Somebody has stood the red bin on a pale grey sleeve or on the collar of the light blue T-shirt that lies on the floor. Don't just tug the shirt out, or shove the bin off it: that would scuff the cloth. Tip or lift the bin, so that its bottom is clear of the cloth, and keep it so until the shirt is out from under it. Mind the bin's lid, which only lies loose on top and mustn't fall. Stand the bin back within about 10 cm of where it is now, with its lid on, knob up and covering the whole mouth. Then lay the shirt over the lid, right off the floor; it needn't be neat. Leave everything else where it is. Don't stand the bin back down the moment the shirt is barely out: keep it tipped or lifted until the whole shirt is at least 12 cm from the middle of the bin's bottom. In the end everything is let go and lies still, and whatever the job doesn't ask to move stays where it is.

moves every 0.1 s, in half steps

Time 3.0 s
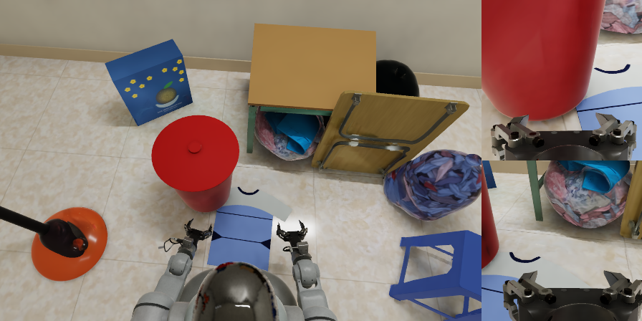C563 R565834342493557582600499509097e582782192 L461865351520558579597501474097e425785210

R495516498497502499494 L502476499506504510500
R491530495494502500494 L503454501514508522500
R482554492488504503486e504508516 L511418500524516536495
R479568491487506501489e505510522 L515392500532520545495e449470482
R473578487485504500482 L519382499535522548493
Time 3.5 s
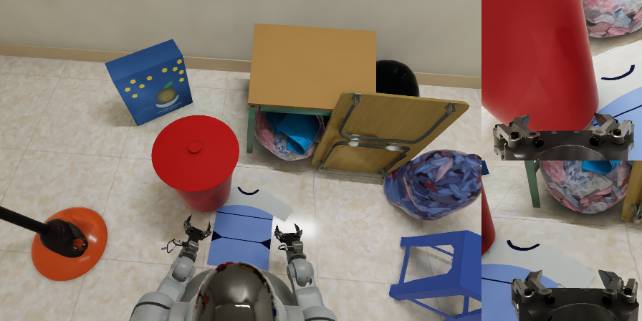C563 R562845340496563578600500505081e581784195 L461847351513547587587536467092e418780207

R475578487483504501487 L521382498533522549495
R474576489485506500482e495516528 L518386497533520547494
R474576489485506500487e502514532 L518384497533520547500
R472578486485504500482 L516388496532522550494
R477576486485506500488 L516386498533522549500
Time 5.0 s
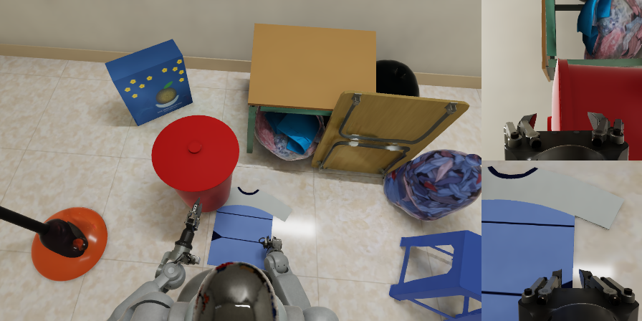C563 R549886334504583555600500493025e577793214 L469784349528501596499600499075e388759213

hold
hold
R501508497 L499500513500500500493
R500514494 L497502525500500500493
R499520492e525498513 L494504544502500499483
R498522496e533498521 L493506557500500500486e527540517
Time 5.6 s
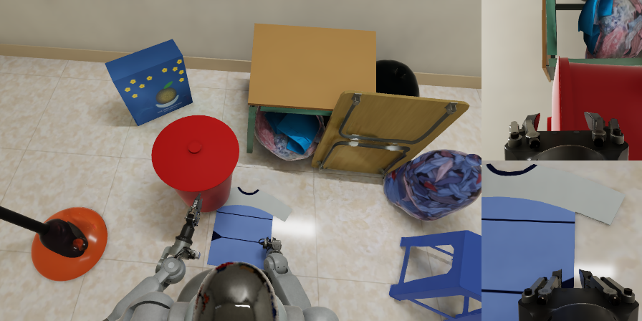C563 R549889333504583556600501492025e579793215 L469785355528501596499600499062e389762216

R504520498 L494506548500500500485e529536512
R501518497 L491502536502498499491
R499514498 L494504518500500500479
R497510499e522498517 L498502505500500500482
R496506500e527496519 L498502501500500500460
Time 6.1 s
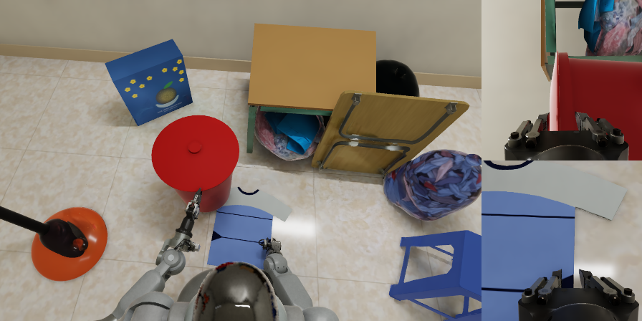C563 R549892333504583556600500492025e583792218 L468786361528501596500600499032e392767218

R502504499 L498502501500500500463
L501496502501500502475e510506494
L501496502500500500474e510506494
L500496500502498499474
L500496500
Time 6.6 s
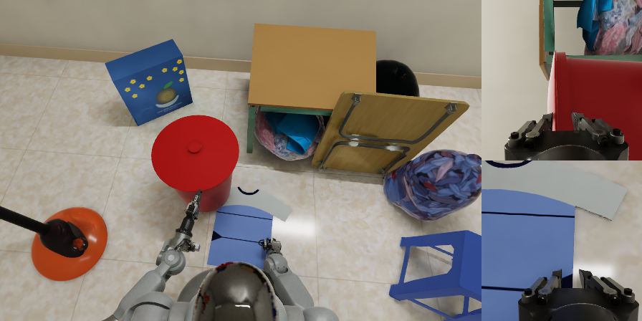C563 R550893333504583555600500493025e585792219 L468786361528502596499600499026e393768217

hold
L500496500
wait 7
L499492509497502499490
L498488516
L496478526495500498490
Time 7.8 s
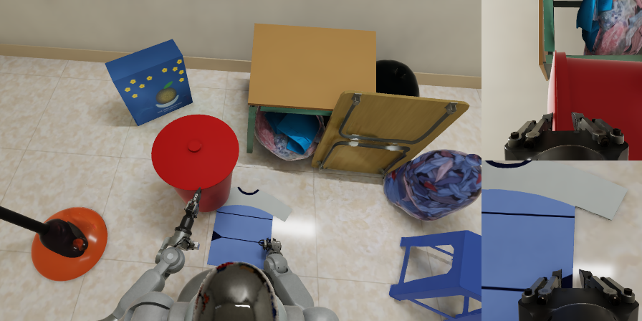C563 R550893333504583555600500493025e585792220 L467785363528503596500600497026e393768219

Re515496511 L493472535490500498490
R500500500500500500475e519496514 L492468538488500498490
R503500501501498497475 L494466537490500498490
R499500498500500500486 L495466535490500498490e500508530
R497500499500500500492 L494466533490500498490
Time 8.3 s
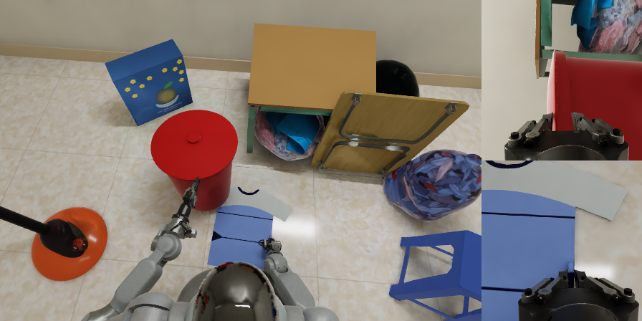C563 R550893333504583556600500493009e587792221 L465779372528513595501599486027e391769226

R497500499500500500492 L497472525494500496490
R500500500500500500492e519496514 L499480518
Re518496512 L499486509
L498490505
L499492503
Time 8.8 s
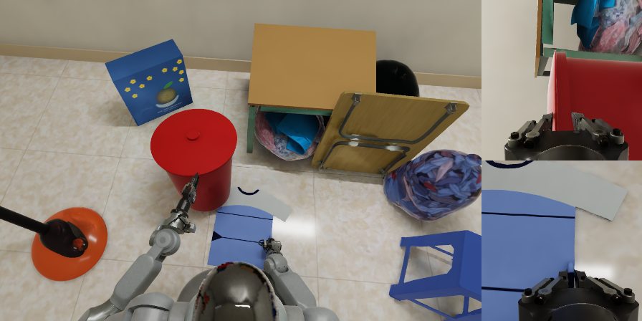C563 R550893333504583556600499494009e589791222 L465776375528515595502599483026e391769229

L499492503
L499492503
L501494502
L501494502
L501494502
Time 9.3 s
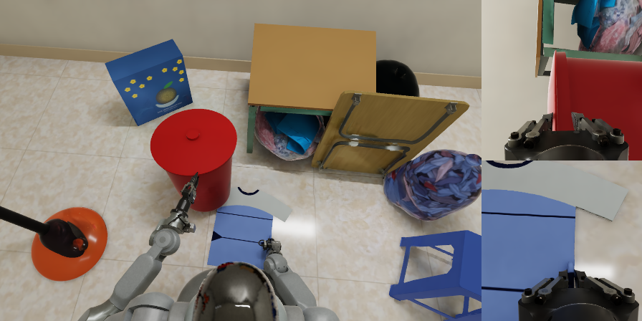C563 R549893333504583556600500493009e589791222 L465776375528515595502599484026e391769229

L501496502
hold
hold
hold
hold
R518492497
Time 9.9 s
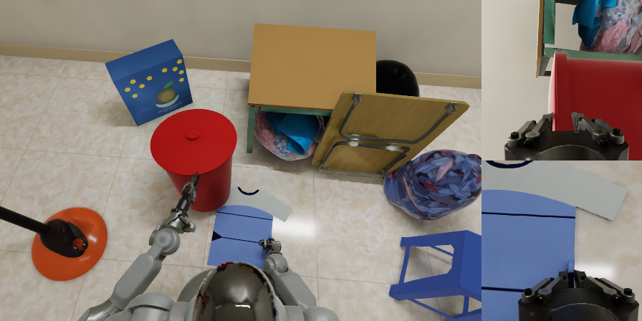C563 R550893333504583556600500493009e590790222 L465775375529515595502599484026e391769229

R534486494
R565476490
R583468487
R593454489
R589446489504498498492
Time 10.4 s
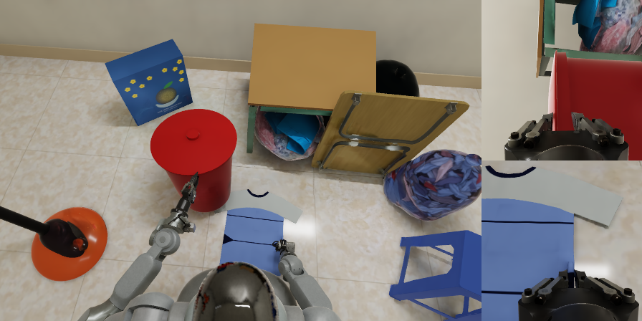C563 R566885330504583556600500493009e602783216 L465775375529515595503599484026e391769229

R581430492508494499492e585438475
R582420489508492499492e591426475
R578402494512490497492
R572394496512490497492
R557388502513488499492
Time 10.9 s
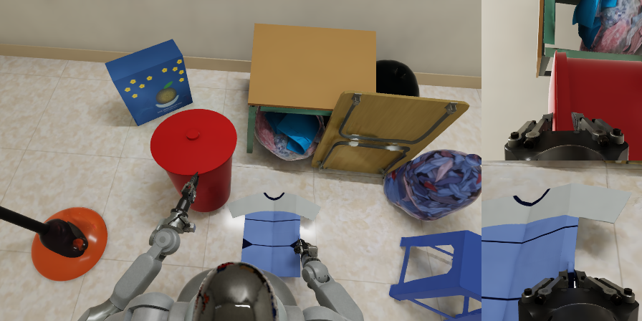C563 R584864327499578562600501500009e622764209 L465775375529515595503599484026e391769229

R550384510515488500492 Le507508497
R534380518517488499492 Le509508496
R520376526517488499492
R499372535518488501492
R487368542518488501492
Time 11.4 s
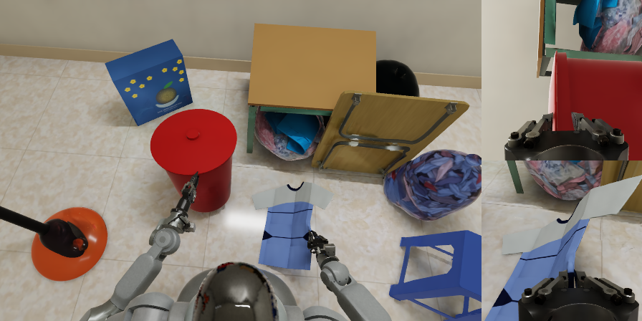C563 R590834332492569572600501510009e635743208 L465775375529514595503599484026e392770229

R474366548519488503492
R471364551519488503492
R470364552519486503492 L501504493
R470364552520486502492e505484496 L504508488
R471366551520488502492e497500493 L505514476504500500490
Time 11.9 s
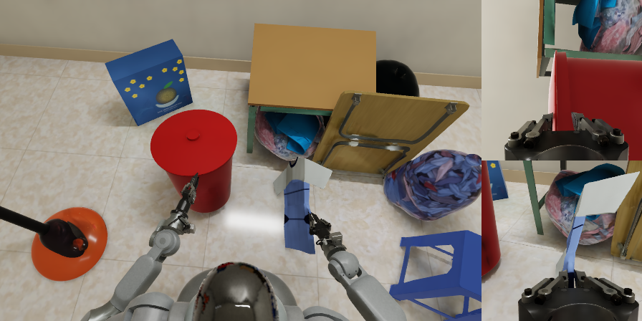C563 R583802344482557580598502521009e640732210 L465776374528514595502599485026e392770227

R473364548519490503492 L508518468507500501490
R471364549519490503492 L510524461508500503490
R469364550520488502492 L510528457510500502490
R465368547519488503492 L509530455509500501490
R461372547519488503492 L508532458509498501490
